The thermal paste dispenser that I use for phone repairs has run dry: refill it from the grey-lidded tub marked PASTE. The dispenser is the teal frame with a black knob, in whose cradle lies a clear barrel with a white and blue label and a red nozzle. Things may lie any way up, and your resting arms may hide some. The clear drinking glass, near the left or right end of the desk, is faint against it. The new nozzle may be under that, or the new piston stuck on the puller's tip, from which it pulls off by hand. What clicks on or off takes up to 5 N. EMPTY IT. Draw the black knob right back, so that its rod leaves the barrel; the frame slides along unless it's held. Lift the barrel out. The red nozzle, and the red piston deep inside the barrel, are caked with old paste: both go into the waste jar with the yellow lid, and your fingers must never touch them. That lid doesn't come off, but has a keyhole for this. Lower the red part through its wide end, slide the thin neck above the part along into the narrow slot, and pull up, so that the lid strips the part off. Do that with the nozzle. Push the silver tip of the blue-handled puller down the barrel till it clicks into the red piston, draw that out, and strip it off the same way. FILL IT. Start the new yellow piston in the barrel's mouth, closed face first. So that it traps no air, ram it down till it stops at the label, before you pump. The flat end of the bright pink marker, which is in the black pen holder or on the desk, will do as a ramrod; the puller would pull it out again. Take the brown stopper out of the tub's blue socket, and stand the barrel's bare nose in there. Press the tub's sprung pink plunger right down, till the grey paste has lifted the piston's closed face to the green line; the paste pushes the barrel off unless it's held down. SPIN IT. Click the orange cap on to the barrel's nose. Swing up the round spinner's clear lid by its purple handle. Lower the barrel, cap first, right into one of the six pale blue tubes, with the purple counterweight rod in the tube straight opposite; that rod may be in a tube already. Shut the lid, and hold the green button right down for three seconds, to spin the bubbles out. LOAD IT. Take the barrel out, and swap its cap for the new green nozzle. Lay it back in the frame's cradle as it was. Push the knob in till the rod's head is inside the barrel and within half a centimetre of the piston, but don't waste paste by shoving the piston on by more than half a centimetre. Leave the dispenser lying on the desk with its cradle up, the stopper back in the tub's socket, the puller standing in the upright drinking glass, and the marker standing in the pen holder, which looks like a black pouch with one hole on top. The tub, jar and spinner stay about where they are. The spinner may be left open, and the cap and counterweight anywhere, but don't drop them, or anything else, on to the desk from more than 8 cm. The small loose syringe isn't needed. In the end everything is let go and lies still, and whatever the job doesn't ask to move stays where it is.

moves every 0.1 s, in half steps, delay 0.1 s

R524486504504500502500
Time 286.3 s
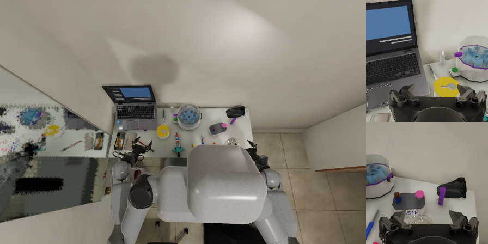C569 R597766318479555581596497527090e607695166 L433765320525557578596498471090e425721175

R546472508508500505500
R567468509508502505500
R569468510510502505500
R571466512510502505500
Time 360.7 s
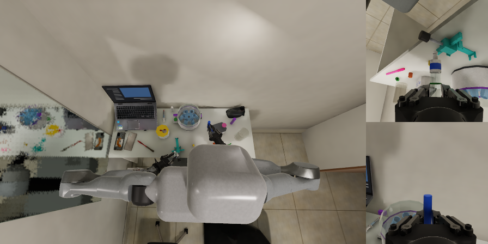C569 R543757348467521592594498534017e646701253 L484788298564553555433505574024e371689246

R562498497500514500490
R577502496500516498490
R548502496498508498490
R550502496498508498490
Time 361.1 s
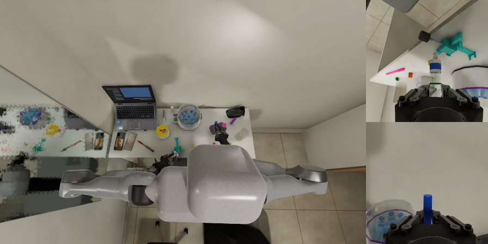C569 R554757348475521594596497526017e648695250 L484788298564553555433505574024e371689246

R564500497500512500490
R577504496498516498490
R550504498498510498490
R548502498498510500490
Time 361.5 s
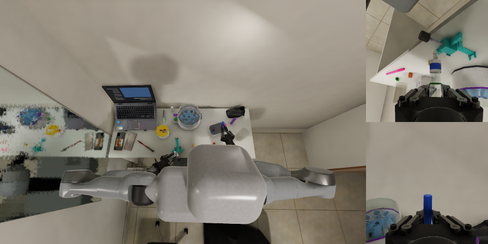C569 R566758347482523596598497519017e650689246 L484788298564553555433505574024e371689246

R564504497498512500490
R577504496498514498490
R550504498500508498490
R550504498500508498490
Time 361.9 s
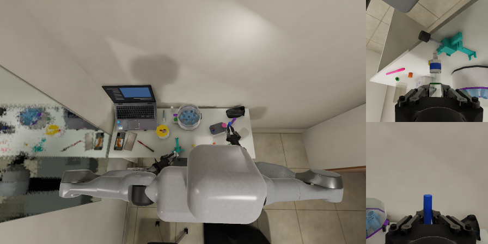C569 R579758346490524597599497511017e650681243 L484788298564553555433505574024e371689246

R564506497498512500490
R577508496498514498490
R548504498500508498490
R550506496500508498490
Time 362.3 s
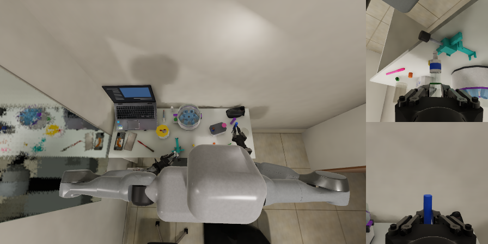C569 R590759346497524597600497504017e651677241 L484788298564553555433505574024e371689246

R562506497500510500490
R573510496498510498490
R550506498498508498490
R542504499500506498490
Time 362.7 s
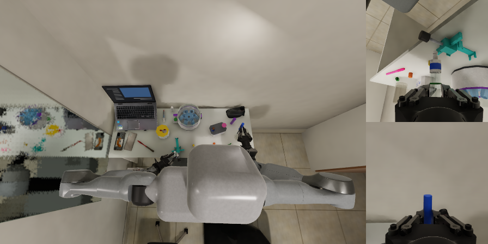C569 R603761345504525597600496497017e651672239 L484788298564553555433505574024e371689246

R538502499500506500490
R538504497498506498490
R528502498500504500490
R524502500500504500490
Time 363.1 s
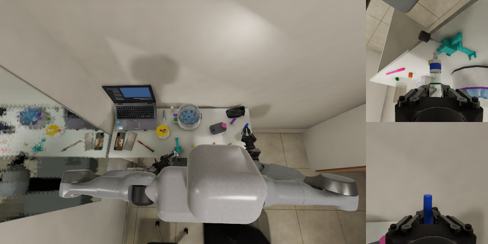C569 R610762344507525596600495493017e650669237 L484788298564553555433505574024e371689246

R522502500
R516500501
R514498501502504500490
R514498501
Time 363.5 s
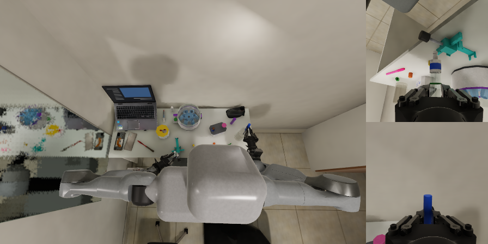C569 R614762344509526596600495492017e650668237 L484788298564553555433505574024e371689246

R510502501
R510502501
R508500501
R504498500
